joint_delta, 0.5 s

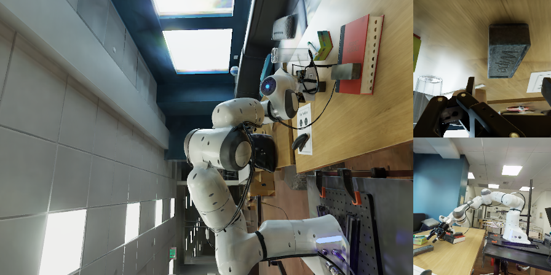R joints -39 72 48 -115 -14 178 -76, 618 242 71, 24 67 -70, -94 35 0, 82. Camera 208 -823 499, 16 99 5, 0 5 -100

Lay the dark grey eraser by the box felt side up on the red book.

R512516490515496503494501
